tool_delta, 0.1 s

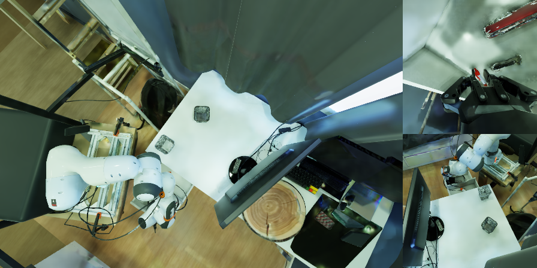R -206 1370 -313, 40 91 11, -26 0 97, 31. Camera 1143, 0 99 16, 100 0 0

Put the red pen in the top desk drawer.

R497499499500501499499
